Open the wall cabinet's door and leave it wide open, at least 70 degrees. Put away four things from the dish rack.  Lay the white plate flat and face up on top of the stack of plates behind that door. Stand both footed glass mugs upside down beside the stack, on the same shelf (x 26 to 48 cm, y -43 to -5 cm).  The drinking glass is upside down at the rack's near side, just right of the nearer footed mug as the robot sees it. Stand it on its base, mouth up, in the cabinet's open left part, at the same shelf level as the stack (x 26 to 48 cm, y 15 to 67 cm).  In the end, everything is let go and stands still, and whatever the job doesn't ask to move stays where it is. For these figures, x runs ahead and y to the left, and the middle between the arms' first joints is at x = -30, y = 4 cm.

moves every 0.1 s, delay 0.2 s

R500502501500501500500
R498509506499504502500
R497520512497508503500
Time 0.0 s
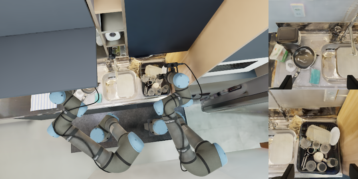C576 R554743341495588547599499511088 L395741323493587549599500513088

R496533518495513505500
R496543521494517506500
R497553523493521508500
R498561523492524509500
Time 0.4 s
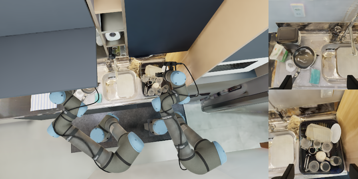C576 R552754347497590543600505496088 L395741323493587549599500513088

R500570521491528509500
R503576517490530509500
R506581512490532509500
R509583507490533508500
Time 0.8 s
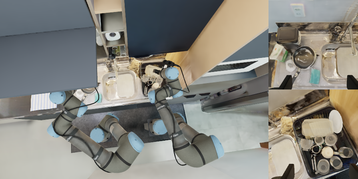C576 R552778354500594533592514462088 L395741323493587549599500513088

R510584500490533507500
R513583494490533507500
R514580487490533507500
R515575482490533506500
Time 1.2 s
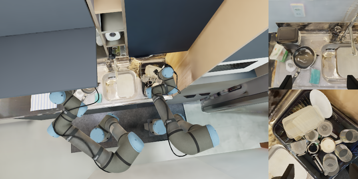C576 R555805356502597522570515430088 L395741323493587549599500513088

R514569477491531504500
R514562475492529503500
R513553474493526503500
R511544475493523502500
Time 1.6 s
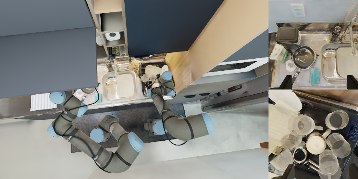C576 R560833349501600510535509407088 L395741323493587549599500513088

R509535478494518501500
R506525483496514501500
R504515490498508501500
R502506495499504500500
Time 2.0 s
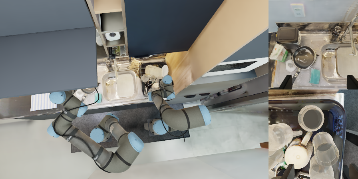C576 R564849339500600500506500400088 L395741323493587549599500513088

R501502499
hold
hold
hold
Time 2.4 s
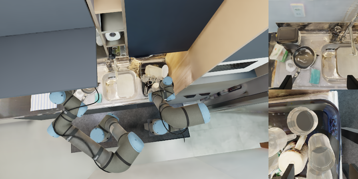C576 R565851338500600500503500400088 L395741323493587549599500513088

R500506499 L504500500501505500500
R501511499 L509499501502510500500
R501511498 L509499501502510500500
R501511499 L509499501502510500500
R501513498 L509499501503511500500
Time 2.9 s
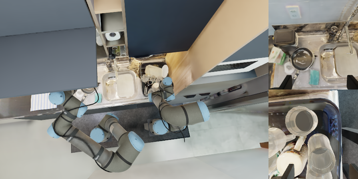C576 R565853338500600500503500400088 L396740323497586551600500505088

R501512498 L508498501502510500500
R501510499 L509498501502511501500
R501509500 L510498501502512501500
R501511500 L513498501504515500500
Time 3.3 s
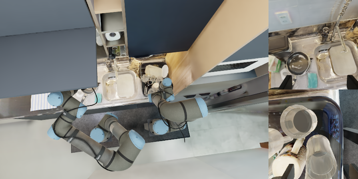C576 R565858337500600500503500400088 L400740323504585553600500491088

R501511500 L513498501504515500500
R501512500 L513498501504516500500
R501512499 L513498502503516501500
R500510499 L512497502503515501500
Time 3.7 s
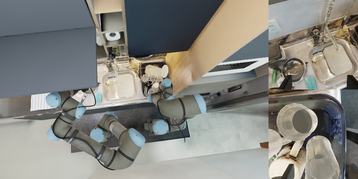C576 R565862337500600500503500400088 L405740324515582555596502472088

R500508500 L513498502503515501500
R500504500 L513498501503515500500
R500502500 L512498501503516500500
R500500500500500500460 L512498501503516500500
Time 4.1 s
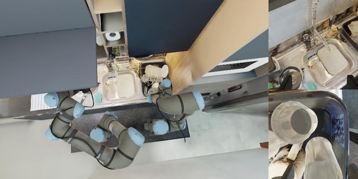C576 R565865337500600500503500400088 L409739324524581554590504456088

R500500500500500500460 L512498502504516500500
R500500500500500500460 L513498502504515500500
R500500500500500500460 L513498502504515500500
R500500500500500500460 L514498501503515501500
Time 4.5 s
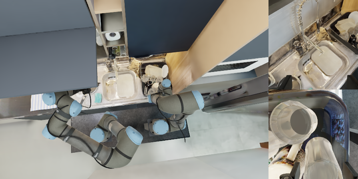C576 R565865337500600500503500400057 L414738325536578551577506437088

R500499500501500500460 L513498501503516500500
R500499500500500500460 L513498501503516500500
R500498500 L513498501503516500500
R500493501 L513498501503515501500
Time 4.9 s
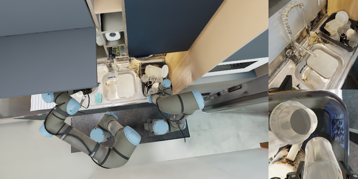C576 R565864337501600500503500400057 L419738325546576546563509423088

R500488501 L513498501503515501500
R500488500 L508499501502510500500
R500488501 L508499501502510500500
R500486501 L509498501503511500500
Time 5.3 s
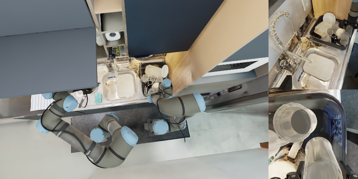C576 R565862337501600499503499400057 L423737325552575541550512414088

R500488501 L509498501502510500500
R500488501 L509499501502510500500
R500487500 L509499501502511500500
R500488501 L508499500502510500500
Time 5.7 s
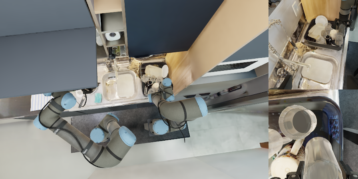C576 R565858337501600499503499400057 L426737325557574535538515409088

R500488501 L508499500502510500500
R500486501 L510499500503511500500
R500487501 L508499501502510500500
R500488501 L508499501502510501500
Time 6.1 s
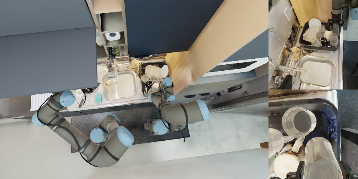C576 R565854337501600499503499400057 L429737325561573530526517405088

R500487501 L509499501502512501500
R500488501 L509499500502510500500
R500488501 L508498500502510500500
R500487500 L509498500502511500500
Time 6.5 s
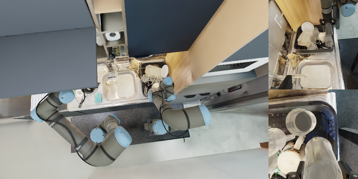C576 R565849337501600499503499400057 L433737326564573523512520403088

R500487501 L508499501502510500500
R500488501 L508500501502509500500
R500488501 L508499501502509500500
R500488501 L508499500502511501500
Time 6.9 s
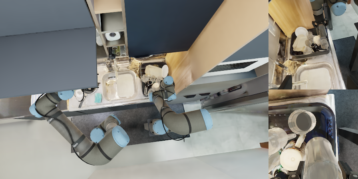C576 R565845337501600499503499400057 L436736326567572517500523403088

R500489501 L507499500502509500500
R500490501 L507499500502509500500
R500489501 L507499501502508500500
R500491500 L506499501502508501500
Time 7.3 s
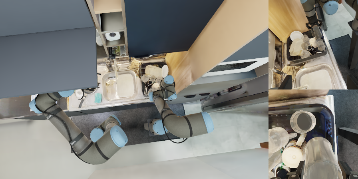C576 R565841337501600499503499400057 L439736326569572510487525404088

R500491501 L505499500501506500500
R500492501 L505499500501506500500
R500493501 L504499500501505500500
R500494500 L504500500501506500500
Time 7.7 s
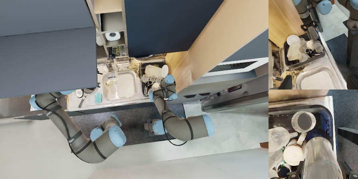C576 R565838337501600499503499400057 L440736326569572506480527406088

R500494501 L503500500501505500500
R500494501 L504500501501504500500
R500495501 L503499501501503500500
R500496500 L502499501501503500500
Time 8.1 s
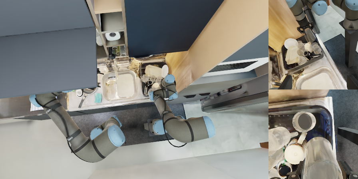C576 R565836337501600499503499400057 L442736326569572502473528408088

R500496501 L502499500500503500500
R500496501 L502500500500503501500
R500496501 L502500500
R500496500 L502500500501503500500
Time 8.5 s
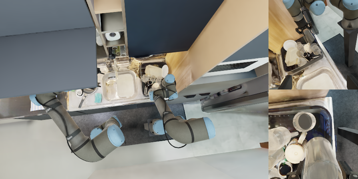C576 R565835337501600499503499400057 L443735326569572500470529409088

R500496501 L502499500
R500496501 L503499500501503500500
R500496501 L502499501
R500496500 L502500501501503500500
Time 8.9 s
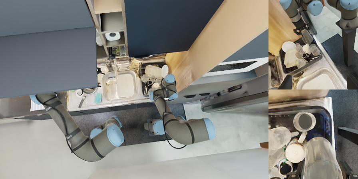C576 R565834337501600499503499400057 L444735326569572498467529410088

R500496501 L501500501
R500497501 L502500500500503500500
R500497501 L502499500500503500500
R500497500 L502499500
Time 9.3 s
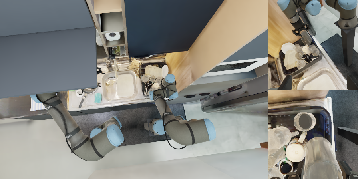C576 R565833337501600499503499400057 L444735326569572497465530411088

R500497500
hold
hold
hold
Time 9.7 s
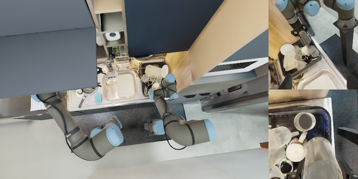C576 R565832337501600499503499400057 L445735326569572495463530412088

R496497505502498501490
R483490514507494502490
R462479527514488503490
R440467536521483504490
R420454539526478506490
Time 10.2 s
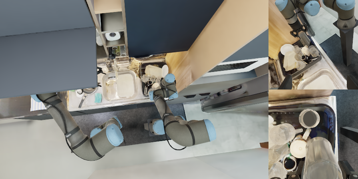C576 R561830340499600505507505400057 L445735326569572495463530412088

R402440534531474509490
R388427522533471513490
R381416504534470516490
R381408485533470520490
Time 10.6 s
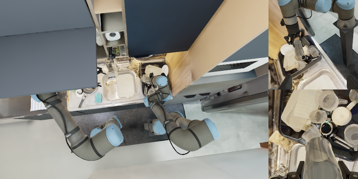C576 R531811353484592536532539414057 L445735326569572495463530412088

R388404466531471522490
R402404451528472524490
R420409441524474524490
R440418439520478523490
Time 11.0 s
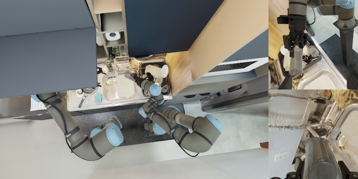C576 R488778347445563556542578454057 L445735326569572495463530412088

R459432444515482521490
R474449455510487516490
R487469471506491510490
R495487487503496504490
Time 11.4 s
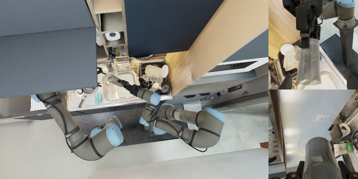C576 R466746324416527547523596487057 L445735326569572495463530412088

R499498497
hold
hold
hold
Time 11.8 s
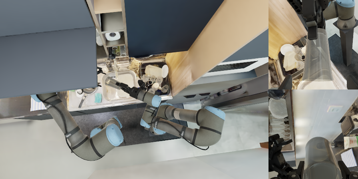C576 R465743321413522545520597490057 L445735326569572495463530412088

hold
L508509500
L527528500500500501500
L544544497
L542540495
L523521496
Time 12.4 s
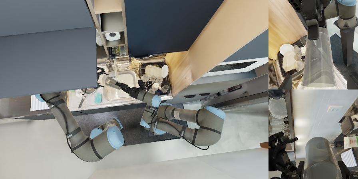C576 R464743320413522545520597490057 L453743326568573495462530412088

L507506499
hold
hold
hold
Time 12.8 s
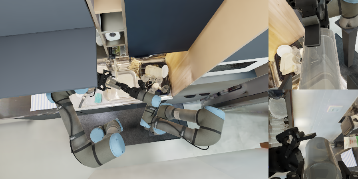C576 R464743320413522545520597490057 L458749325568573495462530412088

L500500499501500500460
L500500499501500500460
L500500500501500500460
L499500501500500500460
L499500500500500500460
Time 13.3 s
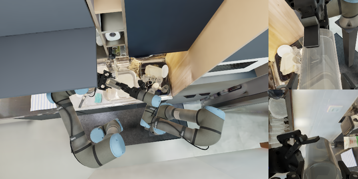C576 R465743321413522545520597490057 L459749325568573496462530413064

L499500500500500500460
L499500500500500501460
hold
hold
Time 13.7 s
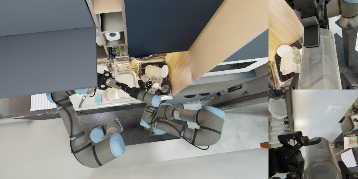C576 R465743321413523545520597490057 L459749325568573496462530412064

hold
hold
R501499499500500500531
R502499499500500500531
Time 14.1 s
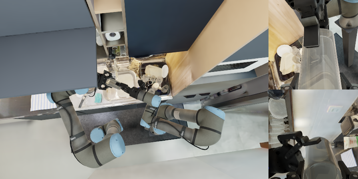C576 R464743321413523545520597490057 L459749325568573496462530412064

R502499499500500500531
R501500500499500500524
R500500500499500500512
hold
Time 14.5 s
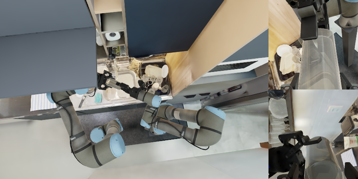C576 R465743320413522545520597490087 L458749325568573496462530412064

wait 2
L499500502502501500490
L496499506507502502490
L490497513514504504490
L485494520520505507490
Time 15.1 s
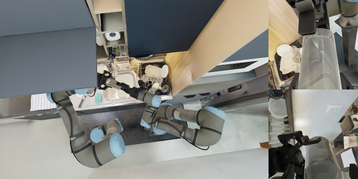C576 R465743320413523544520597489088 L458749326567574496461531413064

L479491526526507510490
L475485529530508514490
L472479531534510517490
L470472531536511520490
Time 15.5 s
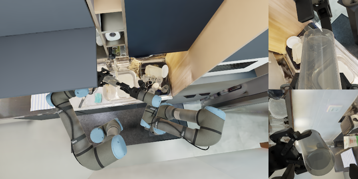C576 R465743320413523544520597489088 L452746334560579513451549427064

L469465530537512523490
L468458528537512525490
L470452523536511527490
L472448518535510529490
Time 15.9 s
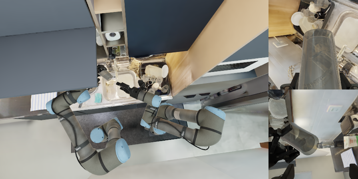C576 R465743320413523544520597489088 L440735345542580543429559462064

L476446512533509530490
L480447507529508530490
L484449502525507528490
L488454499521505525490
